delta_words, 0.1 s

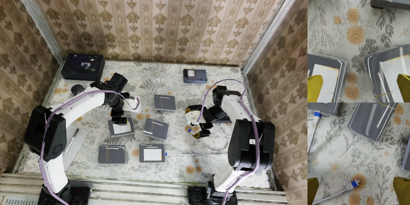R 183 782 370, -59 80 -2, -27 -17 95, 92. L -121 793 442, 30 95 13, -4 15 -99, 91. Camera 884, 1 85 53, 100 -1 0

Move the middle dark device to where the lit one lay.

R right 0 open 1 L right 41 up 38 near 15 tipaway 3 cw 5 tipright 7 open 1
